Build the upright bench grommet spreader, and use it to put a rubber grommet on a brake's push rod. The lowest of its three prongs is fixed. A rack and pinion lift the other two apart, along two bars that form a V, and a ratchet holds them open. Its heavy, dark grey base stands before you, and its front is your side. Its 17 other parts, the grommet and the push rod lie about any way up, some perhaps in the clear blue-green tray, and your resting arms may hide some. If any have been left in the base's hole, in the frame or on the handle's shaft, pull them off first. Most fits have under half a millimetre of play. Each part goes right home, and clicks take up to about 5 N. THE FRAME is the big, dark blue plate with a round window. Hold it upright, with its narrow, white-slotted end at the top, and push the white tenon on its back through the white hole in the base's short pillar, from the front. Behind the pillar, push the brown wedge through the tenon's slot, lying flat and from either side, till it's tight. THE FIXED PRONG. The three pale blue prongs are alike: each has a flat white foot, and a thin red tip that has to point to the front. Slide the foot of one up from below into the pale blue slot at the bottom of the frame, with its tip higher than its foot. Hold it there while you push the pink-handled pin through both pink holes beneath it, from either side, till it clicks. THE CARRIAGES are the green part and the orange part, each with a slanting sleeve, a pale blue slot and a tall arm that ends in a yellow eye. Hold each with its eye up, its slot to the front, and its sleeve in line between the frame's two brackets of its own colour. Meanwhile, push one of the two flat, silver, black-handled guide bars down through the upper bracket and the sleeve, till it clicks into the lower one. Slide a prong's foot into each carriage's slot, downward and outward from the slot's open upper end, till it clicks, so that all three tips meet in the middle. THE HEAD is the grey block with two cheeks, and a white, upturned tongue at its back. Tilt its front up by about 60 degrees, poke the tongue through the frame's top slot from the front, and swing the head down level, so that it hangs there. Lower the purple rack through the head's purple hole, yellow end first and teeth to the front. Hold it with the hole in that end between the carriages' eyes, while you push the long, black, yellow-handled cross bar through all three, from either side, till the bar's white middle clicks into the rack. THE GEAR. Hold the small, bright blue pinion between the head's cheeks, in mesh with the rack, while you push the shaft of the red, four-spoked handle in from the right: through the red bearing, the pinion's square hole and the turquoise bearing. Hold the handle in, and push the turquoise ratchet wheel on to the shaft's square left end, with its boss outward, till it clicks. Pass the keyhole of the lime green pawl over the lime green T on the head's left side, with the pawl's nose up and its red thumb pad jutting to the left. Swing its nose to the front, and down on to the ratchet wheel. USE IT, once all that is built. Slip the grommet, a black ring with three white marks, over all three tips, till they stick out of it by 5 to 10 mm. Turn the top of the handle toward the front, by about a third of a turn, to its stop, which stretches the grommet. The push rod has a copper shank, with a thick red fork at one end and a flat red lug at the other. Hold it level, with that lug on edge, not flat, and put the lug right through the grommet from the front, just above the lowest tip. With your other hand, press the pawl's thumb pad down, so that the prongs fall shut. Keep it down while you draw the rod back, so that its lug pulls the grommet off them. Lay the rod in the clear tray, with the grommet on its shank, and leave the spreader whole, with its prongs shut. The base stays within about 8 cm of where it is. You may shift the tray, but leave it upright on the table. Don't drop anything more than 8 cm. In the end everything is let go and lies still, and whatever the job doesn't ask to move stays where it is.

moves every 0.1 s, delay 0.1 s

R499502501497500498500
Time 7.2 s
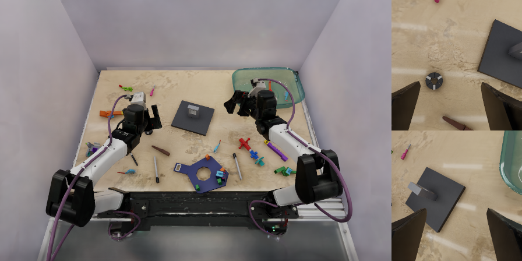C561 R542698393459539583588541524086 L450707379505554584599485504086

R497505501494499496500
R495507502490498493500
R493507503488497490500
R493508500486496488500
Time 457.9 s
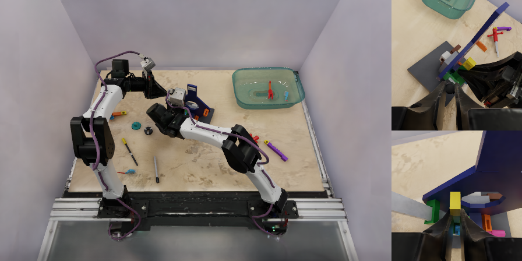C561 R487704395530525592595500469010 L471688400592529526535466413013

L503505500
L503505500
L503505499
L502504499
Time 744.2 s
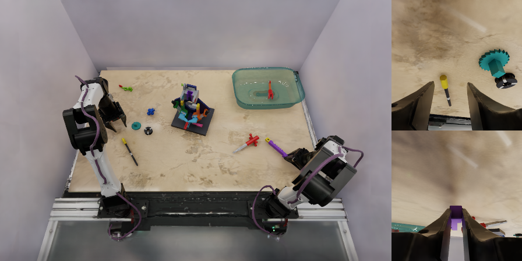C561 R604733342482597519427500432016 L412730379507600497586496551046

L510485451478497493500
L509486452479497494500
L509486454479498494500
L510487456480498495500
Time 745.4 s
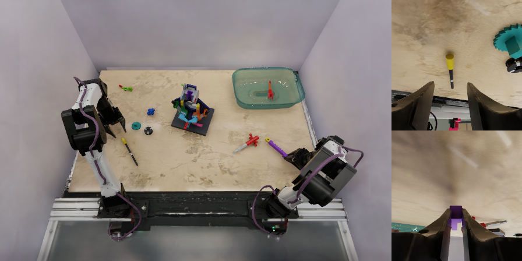C561 R604733342482597519427500432016 L414726370512598483584499554046

L501499494
L500500498
hold
L499501502
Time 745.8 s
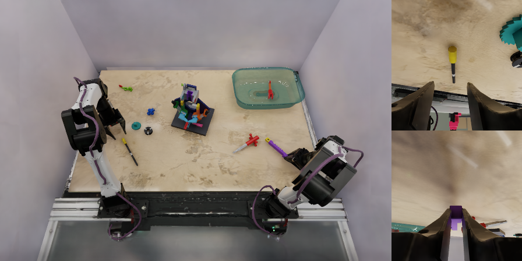C561 R604733342482597519427500432016 L414726367513597479584501554046

L499501502
L499501502
L499501502
L499501502
L500501502
L500501502
L500501502
L501509502
L502517501
L503525500501500500490
L504529497500500500490
L504527497500500500493
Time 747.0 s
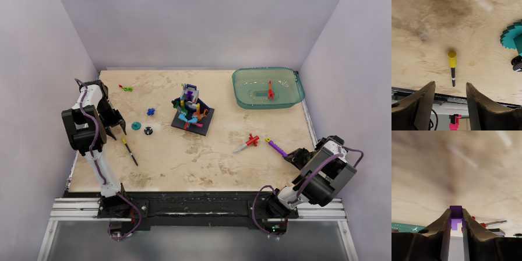C561 R604733342482597519427500432016 L414728367513597480584500554040

L503522500
L504519500
L504518499
L505518497
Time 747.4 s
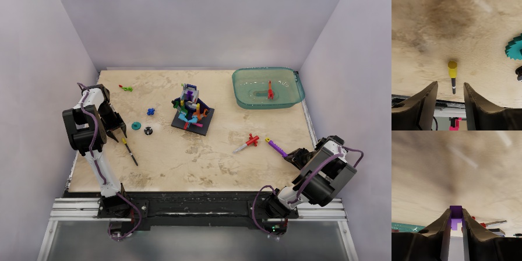C561 R604733342482597519427500432016 L414733367512597481584500554037

L505518497
L505516498
L505516498
L506516497
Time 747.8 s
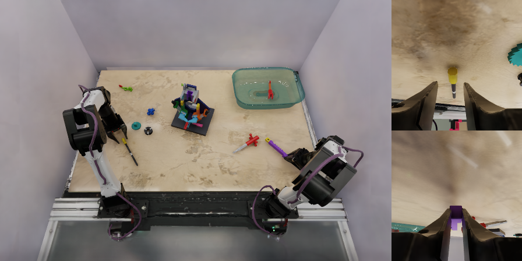C561 R604733342482597519427500432016 L414735366512598482584500554037

L506516496
L506514495
L506512497
L505511496
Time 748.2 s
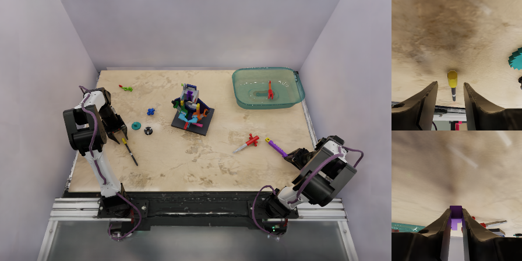C561 R604733342482597519427500432016 L414737366512598482584499554037

L505510496497500499500
L506510496497500499500
L505510496497500499500
L504508497
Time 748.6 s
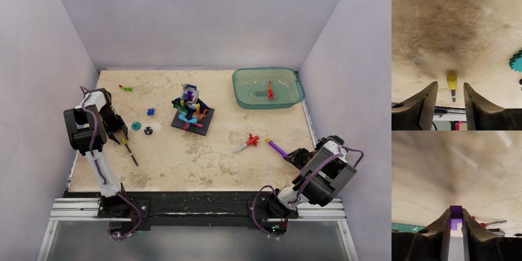C561 R604733342482597519427500432016 L415738366512597481584500554037

L502504499
hold
hold
hold
